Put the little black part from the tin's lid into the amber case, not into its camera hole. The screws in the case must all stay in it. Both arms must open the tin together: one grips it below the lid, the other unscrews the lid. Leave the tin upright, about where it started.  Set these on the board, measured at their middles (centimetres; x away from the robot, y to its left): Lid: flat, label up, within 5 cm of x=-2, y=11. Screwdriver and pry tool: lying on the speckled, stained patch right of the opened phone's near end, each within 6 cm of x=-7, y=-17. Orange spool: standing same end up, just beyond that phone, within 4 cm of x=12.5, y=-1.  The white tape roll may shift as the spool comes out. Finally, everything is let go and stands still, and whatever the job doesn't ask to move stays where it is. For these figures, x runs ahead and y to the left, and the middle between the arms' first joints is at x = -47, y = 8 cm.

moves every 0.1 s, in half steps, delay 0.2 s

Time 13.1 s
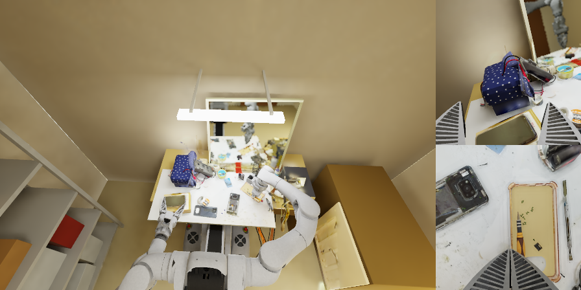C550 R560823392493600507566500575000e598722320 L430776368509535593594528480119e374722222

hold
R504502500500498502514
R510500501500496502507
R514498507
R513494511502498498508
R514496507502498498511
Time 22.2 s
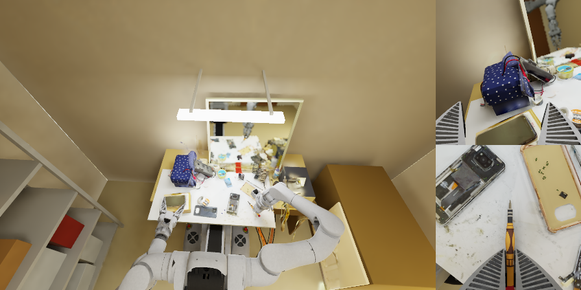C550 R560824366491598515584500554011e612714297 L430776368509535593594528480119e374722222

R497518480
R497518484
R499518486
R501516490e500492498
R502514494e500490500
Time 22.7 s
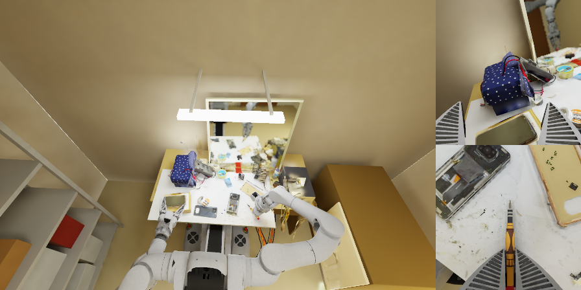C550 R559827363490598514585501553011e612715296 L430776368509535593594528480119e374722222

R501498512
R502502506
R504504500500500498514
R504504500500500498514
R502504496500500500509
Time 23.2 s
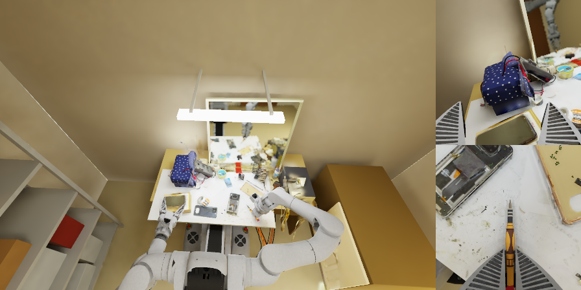C550 R559829363491599514585500553015e613714296 L430776368509535593594528480119e374722222

R500504496
R500502498
hold
R502498498
R502494498
R502482500
R502472500
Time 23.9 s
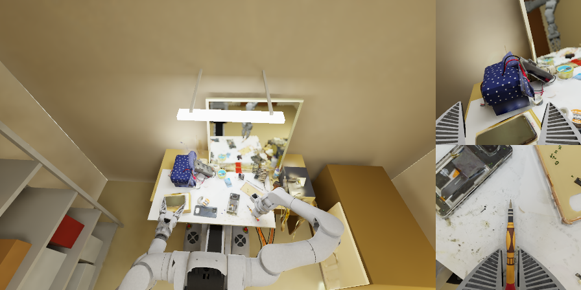C550 R559829363491599514585500553023e613714296 L430776368509535593594528480119e374722222

R500466500
R500466500
R500474502
R500482502
R500488500
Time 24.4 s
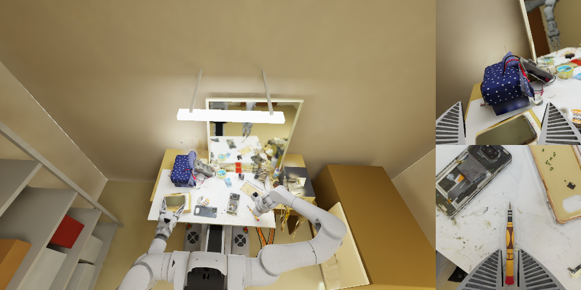C550 R559823363491599514585500553023e613712295 L430776368509535593594528480119e374722222

R498494498e500488502
R498496498e500488502
R495490510
R494494504
R496498500
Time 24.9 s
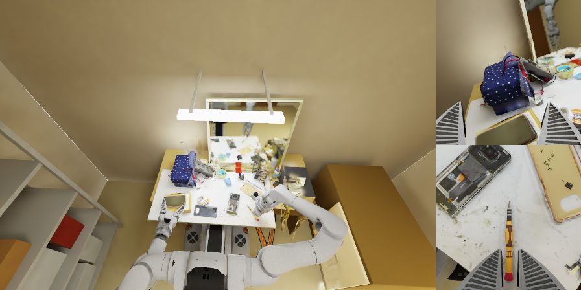C550 R559822363491599514584500553023e613711295 L430776368509535593594528480119e374722222

hold
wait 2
R500500506e500500502
R505502524e497498512
R511508547504498500500e491498525
R518512571506496500500e488498535
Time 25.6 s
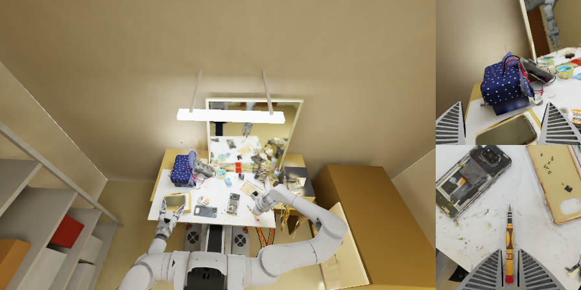C550 R559822366490598515585501553023e612710299 L430776368509535593594528480119e374722222

R519514587506494500500e483498547
R520512603508492498500e475500558
R515508613508490498500e468502564
R511506616506488498500e462504568
R507506612504484498500e456506569
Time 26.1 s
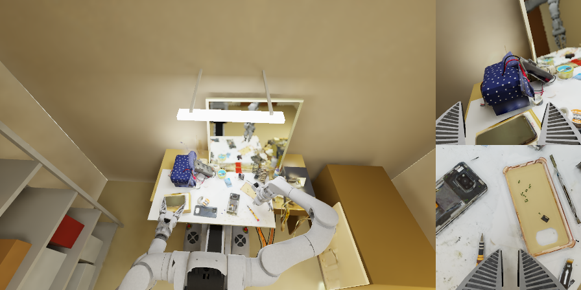C550 R563824387489598519582498558023e607710309 L430776368509535593594528480119e374722222

R503502606504482498500e450508567
R496498596502482498500e448508563
R493496585500482496500e442510562
R490494571498480494500e441514556
R487494555496482494500e443514548
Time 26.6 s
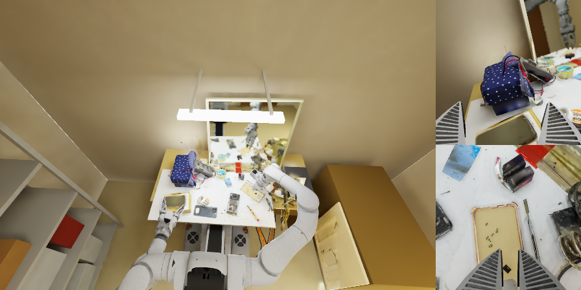C550 R563823414488597519571496571023e594712325 L430776368509535593594528480119e374722222

R486496539496484494500e446514539
R488496529496486494500e452514531
R491496519494490496500e457512525
R495498510494492496500e467510518
R496500506498494496500e481506511
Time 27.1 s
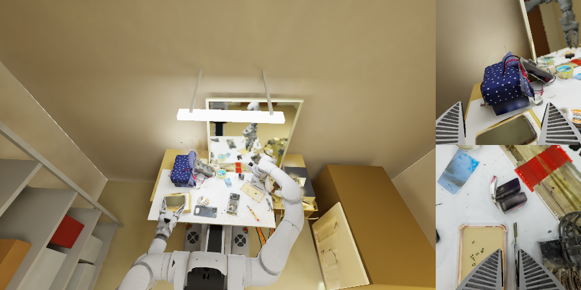C550 R561821422489599513562497578023e584714334 L430776368509535593594528480119e374722222

R498502504e492504504
R502502502
R504502502
R504502502
R504502502
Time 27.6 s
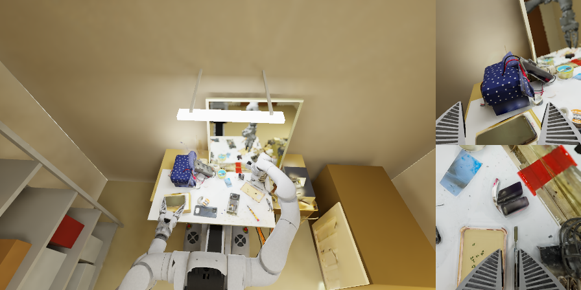C550 R560821422490599511560497580023e580715336 L430776368509535593594528480119e374722222

hold
hold
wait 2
R502504502
R504510502
R506520504500502500495
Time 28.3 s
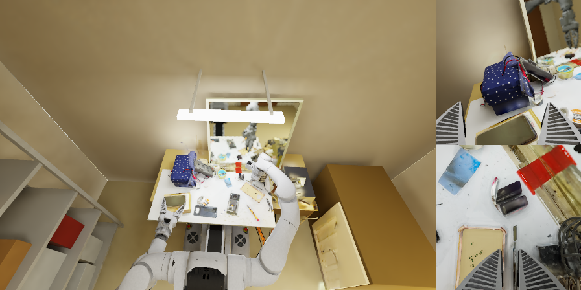C550 R561821423490599512560497580023e580716336 L430776368509535593594528480119e374722222

R508526507500502500495
R506524506
R502522504
R502524504
R502522502
